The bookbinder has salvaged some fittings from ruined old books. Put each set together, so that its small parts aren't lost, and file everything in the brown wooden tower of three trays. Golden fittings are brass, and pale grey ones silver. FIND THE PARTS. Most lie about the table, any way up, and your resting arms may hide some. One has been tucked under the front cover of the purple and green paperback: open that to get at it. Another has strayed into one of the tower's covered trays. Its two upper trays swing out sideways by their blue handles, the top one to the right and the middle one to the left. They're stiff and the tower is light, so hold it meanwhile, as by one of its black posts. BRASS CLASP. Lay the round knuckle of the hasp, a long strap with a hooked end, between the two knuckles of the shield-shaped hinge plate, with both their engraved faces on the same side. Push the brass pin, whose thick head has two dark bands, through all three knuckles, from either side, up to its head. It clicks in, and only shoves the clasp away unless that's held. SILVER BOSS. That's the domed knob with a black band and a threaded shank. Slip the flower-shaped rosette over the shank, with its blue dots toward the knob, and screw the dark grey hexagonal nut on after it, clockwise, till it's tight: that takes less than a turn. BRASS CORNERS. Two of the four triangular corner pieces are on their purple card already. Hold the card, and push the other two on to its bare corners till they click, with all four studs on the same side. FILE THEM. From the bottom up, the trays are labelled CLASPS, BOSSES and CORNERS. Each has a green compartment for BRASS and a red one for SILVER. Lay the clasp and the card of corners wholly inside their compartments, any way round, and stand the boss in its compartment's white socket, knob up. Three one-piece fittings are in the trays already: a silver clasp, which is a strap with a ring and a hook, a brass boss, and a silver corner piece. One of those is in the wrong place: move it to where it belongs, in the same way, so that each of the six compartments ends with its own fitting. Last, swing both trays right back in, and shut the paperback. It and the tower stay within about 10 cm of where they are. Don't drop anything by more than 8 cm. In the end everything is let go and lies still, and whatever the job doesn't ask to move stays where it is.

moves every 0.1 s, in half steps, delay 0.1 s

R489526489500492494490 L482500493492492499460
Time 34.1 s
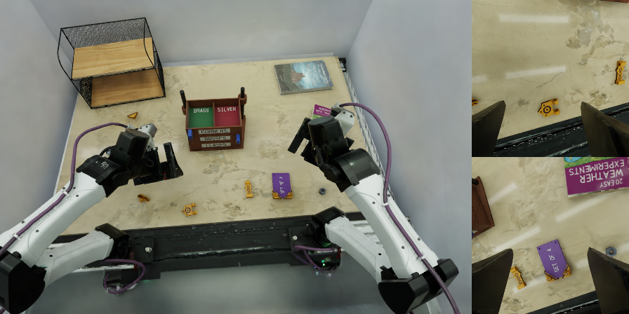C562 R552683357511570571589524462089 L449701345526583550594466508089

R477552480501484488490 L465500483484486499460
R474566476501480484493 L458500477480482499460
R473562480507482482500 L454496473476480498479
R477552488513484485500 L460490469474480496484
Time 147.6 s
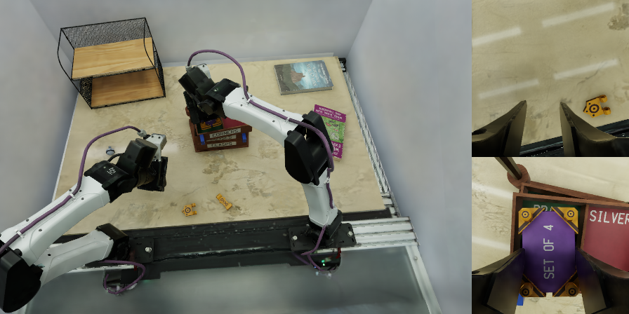C562 R473691393484577561595496530060 L440709342508585552599499486040

R498496498 L503510516508502503500
R498496498 L505504514506502500500
R498496498 L503500512
R498496500 L504500506
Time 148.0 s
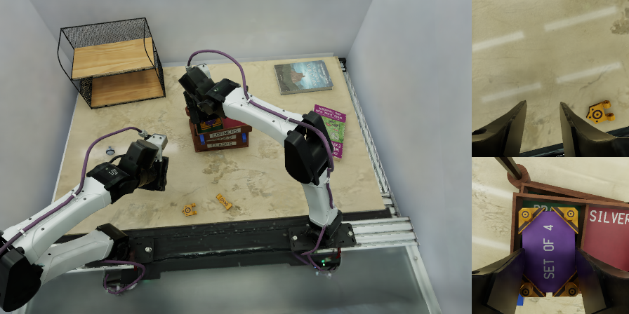C562 R473691393484577561595496530060 L441710344508583554599500486040

R498496500
R498496498
R498496498 L498502496
R498496500 L498502496
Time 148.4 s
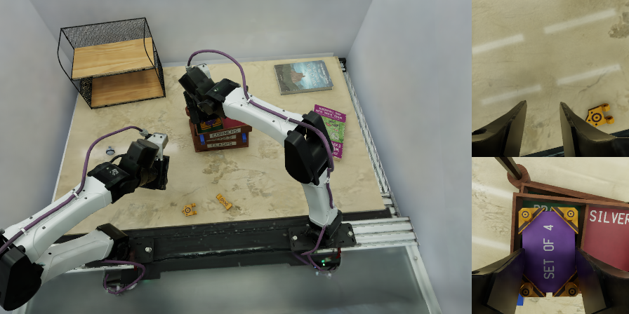C562 R473691393483577561595497530060 L441710344508583555599500485040

R498496500 L498502496
R498496500 L498502496
R498496500
hold
R498496500
hold
R498498502
R498500504
R498508506
R498516506
R500528506
R500536506
R502546504
R506548500
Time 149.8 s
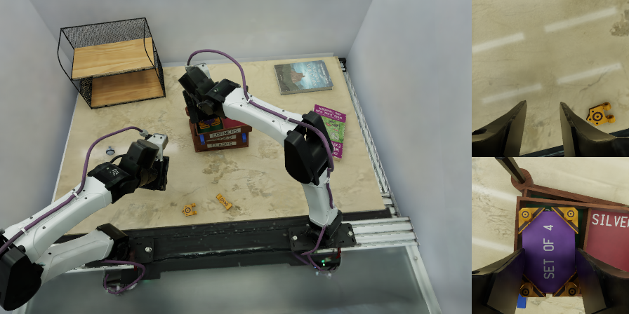C562 R472692394482576562595498530060 L441710344508584554599500485040

R506544500
R506542502
R506540502
R506540502
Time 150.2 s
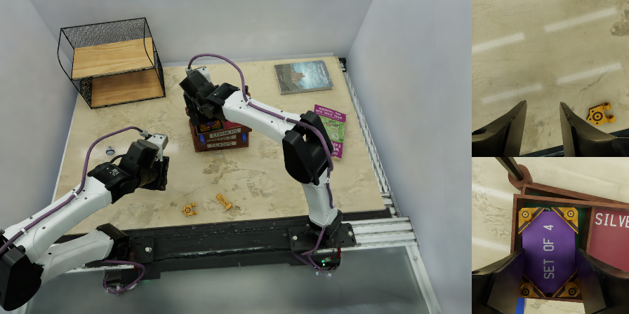C562 R472695394482576562595498530060 L441710344508583554599500485040

R506542500
R506538500
R508536501
R508530501
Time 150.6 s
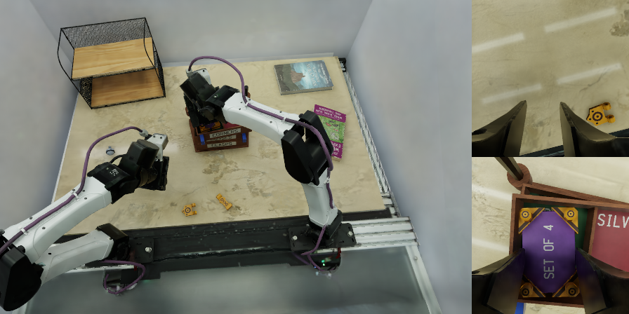C562 R471696394482576562595498530060 L441710344508583555599500485040

R508530501
R508530499496500496490
R508530499496500496490
R508528499496500494490
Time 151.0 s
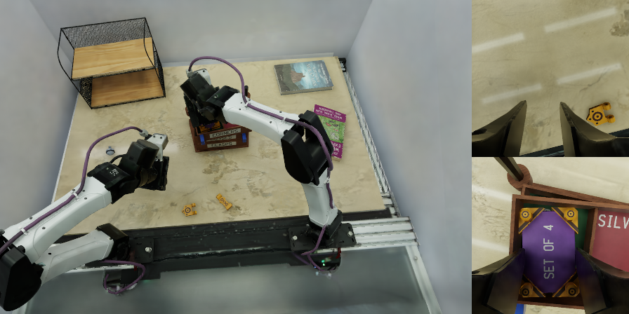C562 R472697394482576562595498530060 L441710344508583555599500485040

R506520498
R502512500
hold
hold
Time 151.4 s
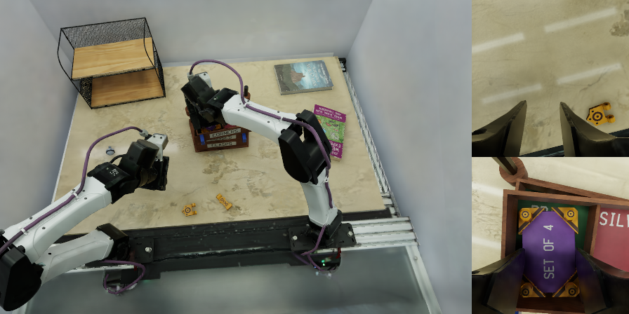C562 R472700394483577561595497530060 L441710344508583555599500485040

hold
R502500498500498500514
R502500500500498500509
R502500498500500500508
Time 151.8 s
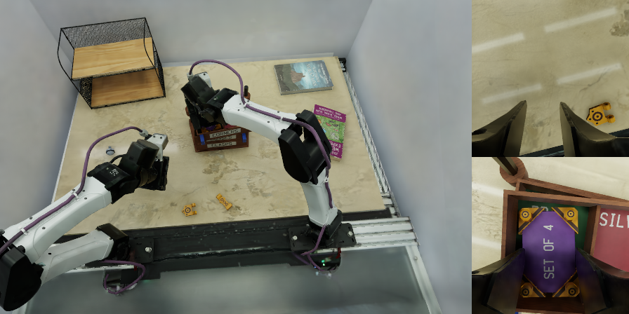C562 R472700394483577562595497530067 L441710344508583555599500485040

R500498496
R500498496
R500498496
R500472496
R500446496
R500424496
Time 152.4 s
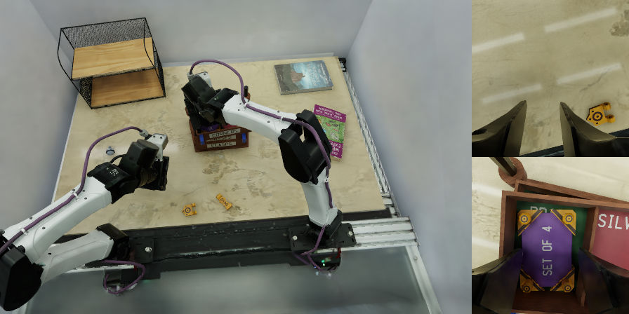C562 R473700394483577561595496530067 L441710344508583555599500485040

R500404498
R531424488506500494500
R564456477509500487500
R595480467512498479500
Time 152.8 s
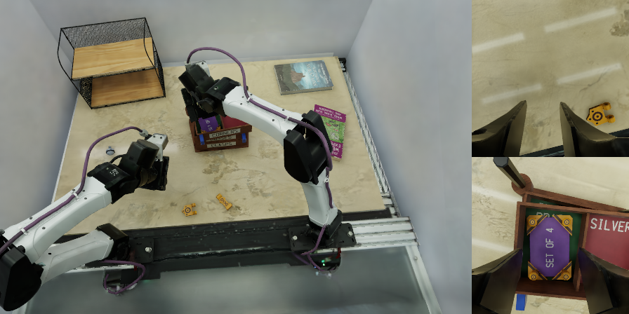C562 R474691394483576562595496531067 L441710344508583555599500485040

R606474472518500477500
R601458485525500482500
R597454495529502484500
R594458497530502480495
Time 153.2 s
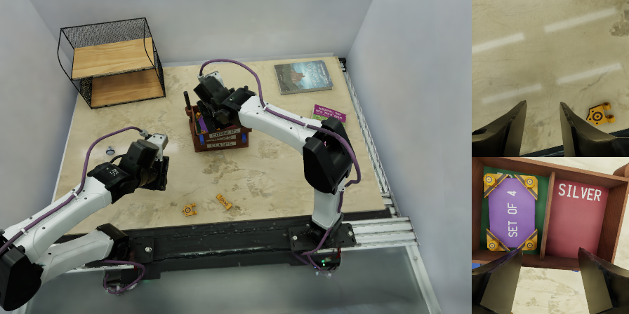C562 R490692387491576565593483532067 L441710344508583555599500485040

R594462497530502476495
R586466498528502476500
R591468495528504472492
R595466495528506470492
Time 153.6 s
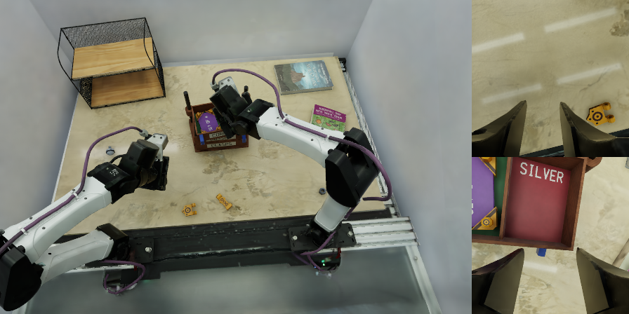C562 R503691384499570571590469532061 L441710344508583555599500485040

R585466496526506472494
R588466496526506468491
R591468495527508466492
R585472494524508468494
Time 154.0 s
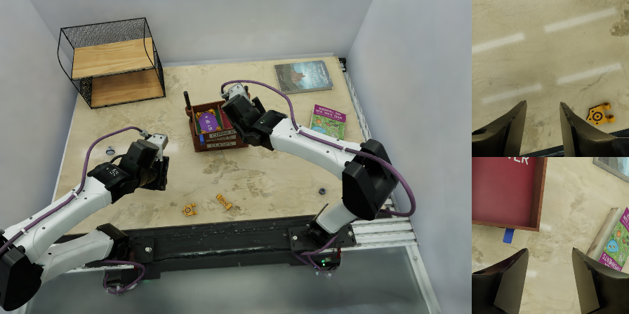C562 R515690381508563578584454528047 L441710344508583555599500485040

R589478492525510466491
R591482493525510466492
R581486494522510470494
R581496494520510469500
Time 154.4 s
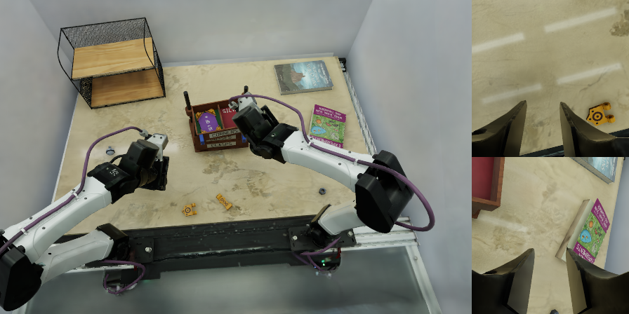C562 R528692378519555582575438523039 L441710344508583555599500485040

R579502496522510470500
R573508495520510471500
R573518493518512471500
R566520497518514473500
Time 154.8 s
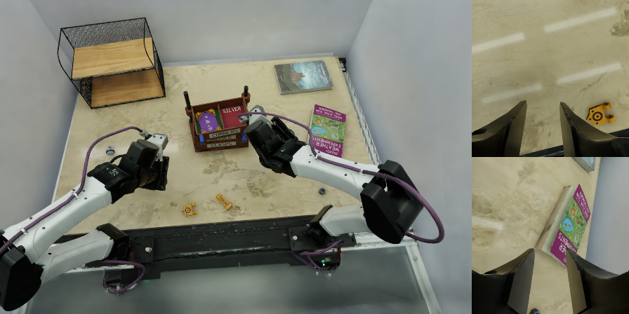C562 R539697375528547584566427519039 L441710344508583555599500485040

R566526497518514473500
R567532495516514473500
R562534497518514475500
R556536498516514477500
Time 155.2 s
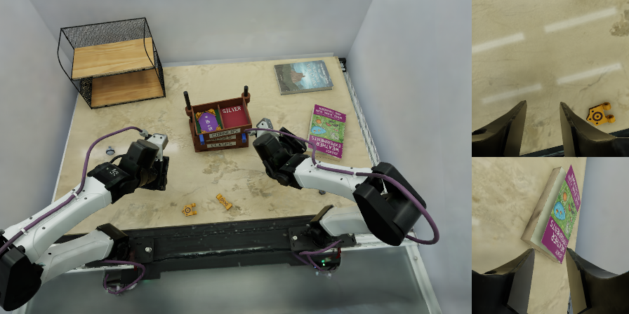C562 R549706373537540584555418514039 L441710344508583555599500485040

R542522503515512481500
R534512504515512485500
R527504508517510489500
R530508504515510489500
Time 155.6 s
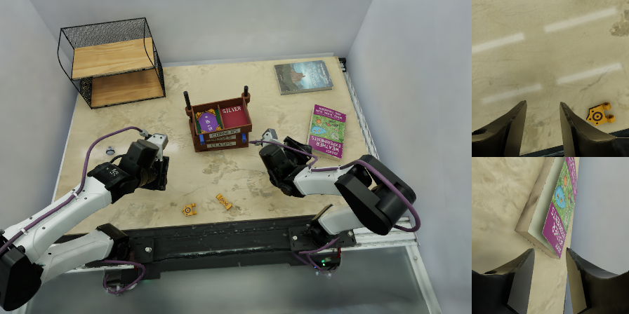C562 R555713372543534584548413511039 L441710344508583555599500485040

R528510502513510489500
R522504504513510491500
R516496505512508495500
R516494505512508497500
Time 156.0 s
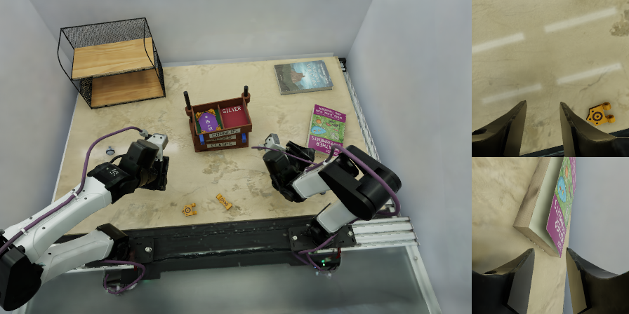C562 R559717371546530584543410509039 L441710344508583555599500485040

R518496501510508497500
R518502501508508495500
R518504499507508492500
R512498501506508494500
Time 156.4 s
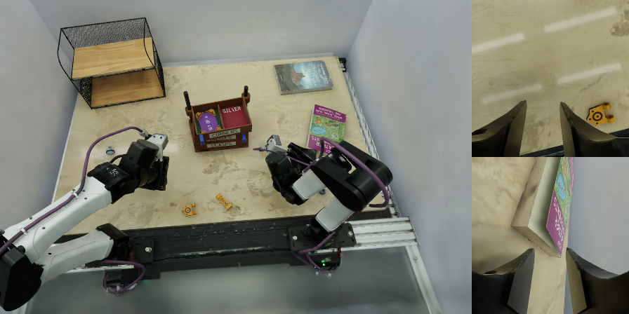C562 R561719371547528584541409507039 L441710344508583555599500485040

R510492503506508496500
R506488504508508501500
R506490502506506500500
R506492502504506498500
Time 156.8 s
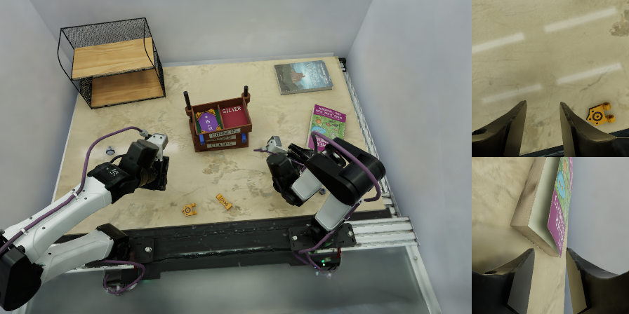C562 R561718371548526584541409506039 L441710344508583555599500485040

R506492500504506498500
R506494500502506498500
R504496500
hold
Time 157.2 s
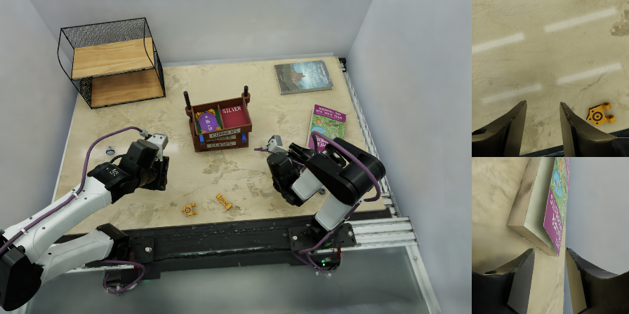C562 R563718371550525583540408503039 L441710344508583555599500485040

hold
R498500504
R496500504
R496500504
R496500502
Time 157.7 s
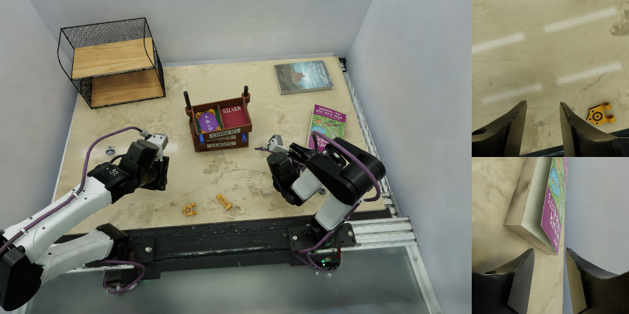C562 R563717371550524583540408503039 L441710344508583555599500485040

hold
hold
hold
hold
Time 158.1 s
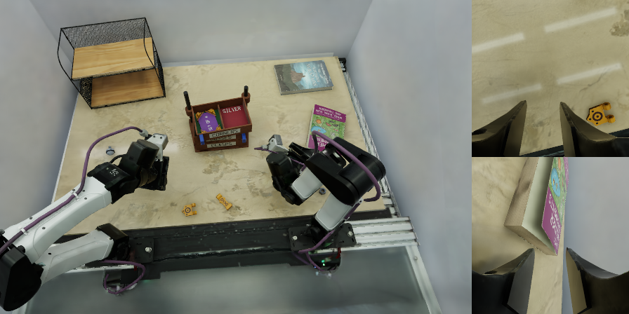C562 R563718371551525583539408504039 L441710344508583555599500485040

hold
hold
R499500516
R502500528502502502500
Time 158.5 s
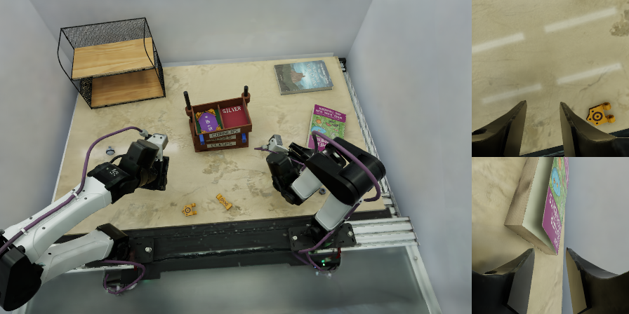C562 R563718371551525583539408504039 L441710344508583554599500485040

R505500540
R505500546
R503498548
R500498550502492502500
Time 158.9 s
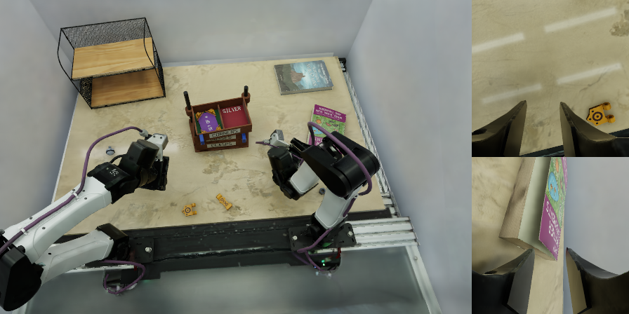C562 R565718376554525580540408502039 L441710344508583554599500485040

R510488535507494513493
R519478517514498523493
R526466506520500532493
R530458496525502538500
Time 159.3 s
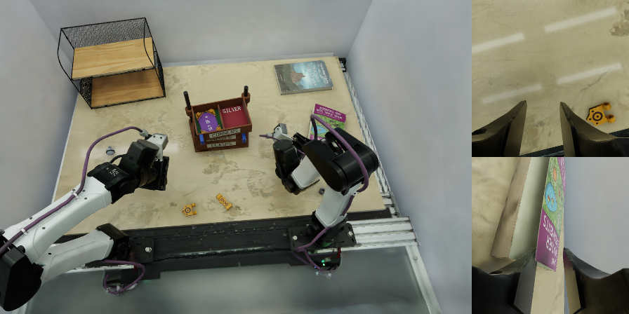C562 R568715381554524580546411495032 L441710344508583554599500485040

R533464486523504542500
R533472482519504543500
R533478482517504543500
R536486481515502543500
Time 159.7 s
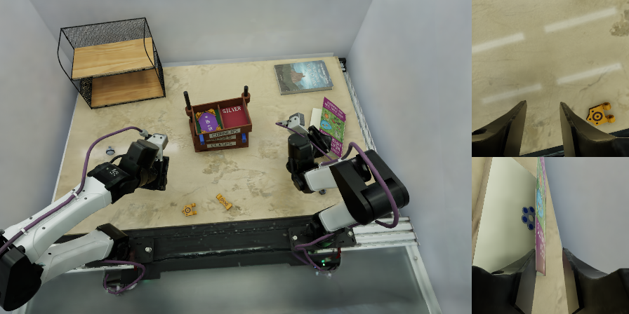C562 R574703380555521581563426476031 L441710344508583554599500485040

R538498479513502543500
R540504477513500545500
R540512477513500545500
R538518477513498545500
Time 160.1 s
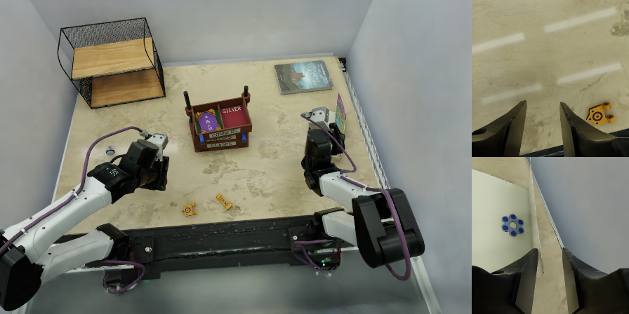C562 R584696377557521579574445462031 L441710344508583554599500485040

R536522481513498547500
R533522482515496547500
R531518484517494547500
R527510488519490547500
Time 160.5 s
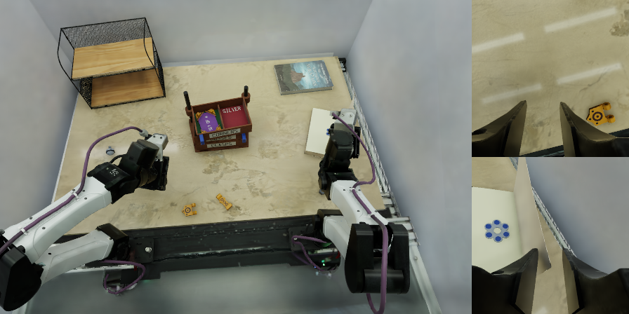C562 R595694373558524577580466451031 L441710344508583554599500485040

R519514493517476545500
R512516499515464543500
R504518504513454539500
R493520512515446537500
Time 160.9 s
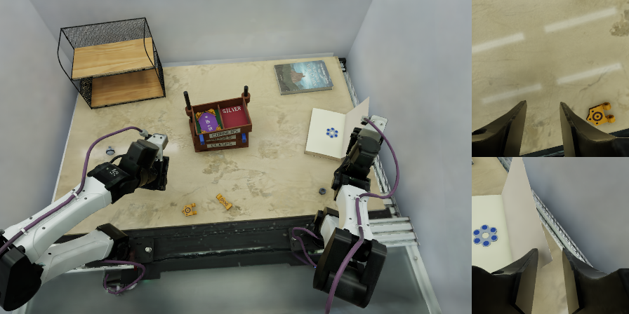C562 R605695369554529579584486448031 L441710344508583554599500485040

R485518517516448533500
R482506521520454528500
R480488525523462520500
R480472527524470508500
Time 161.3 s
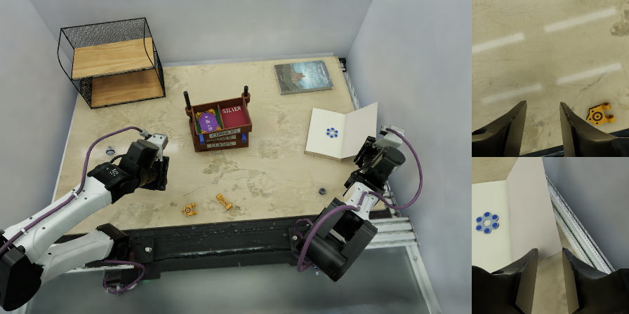C562 R607702367537537585591506458031 L441710344508583554599500485040

R486472523520476503500
R495472518518482503500
R503480512516488505500
R507482511516492505500
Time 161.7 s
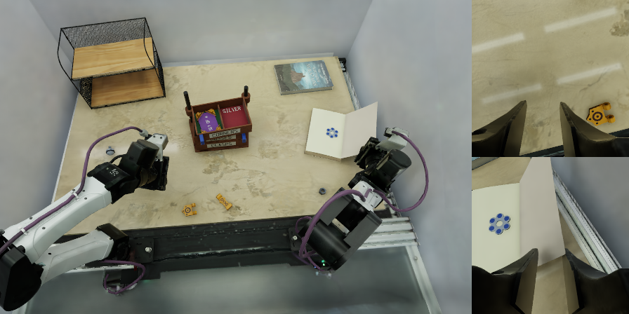C562 R606703368531535588591513462031 L441710344508583554599500485040

R507478513516492505500
R505476512516490501500
R501474512514490497500
R497472514513488493500
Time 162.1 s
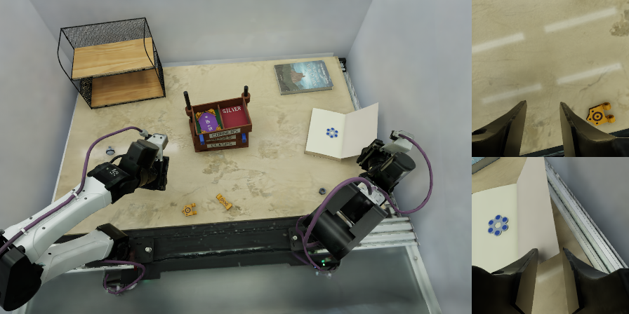C562 R608704368531535588590520461031 L441710344508583554599500485040

R495472514511488491500
R495474514511488493500
R495474512509490493500
R497478510509492493500
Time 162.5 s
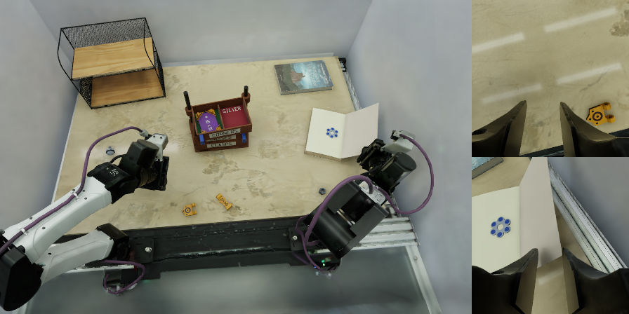C562 R608702368529532590591520464031 L441710344508583554599500485040

R500484506504494494500
R500492504502496496500
hold
hold
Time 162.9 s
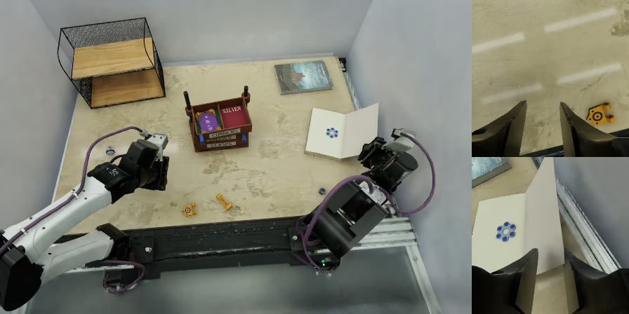C562 R607699370527529592592519467031 L441710344508583554599500485040

R500504498
R500504498
R500504498
R500504498
R500504498
R500504498
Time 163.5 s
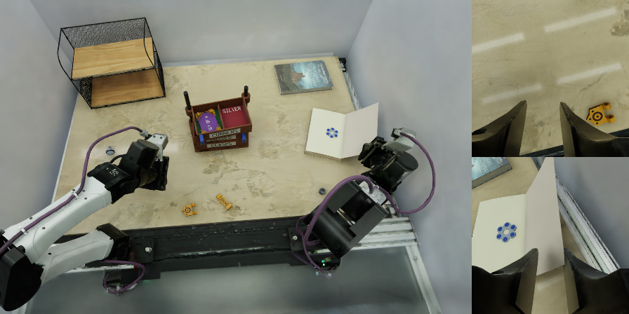C562 R607699370527529592593518467031 L441710344508583554599500485040

R500504498
R500504498
R493504479
R489504459
R484500439500504498506
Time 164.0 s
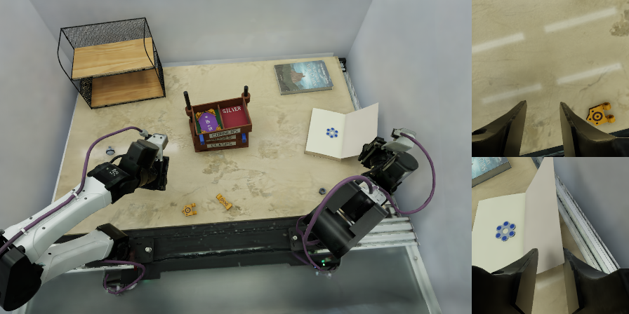C562 R608699368529529591592517466030 L441710344508583554599500485040

R473506428498506498506
R463518425492514499528
R461526429488522501524
R457538463488528505517
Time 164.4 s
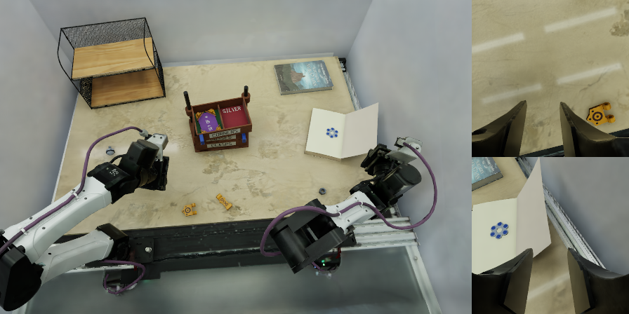C562 R607690358538521590591508460059 L441710344508583554599500485040

R461558489487536511500
R463576515487540519500
R474580520488550521500
R497562514493564514500
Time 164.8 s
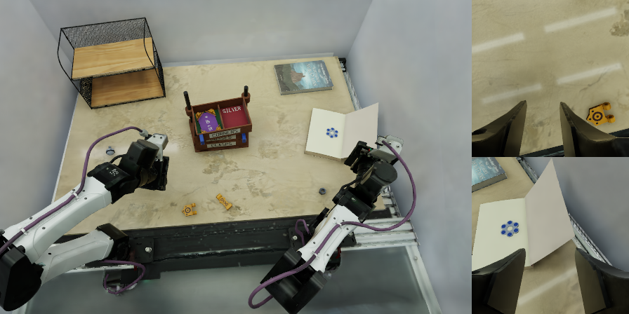C562 R596693362543523587589506455059 L441710344508583554599500485040

R509546513498572506500
R515530517502576500500
R514512523508578495500
R508488535517580489500
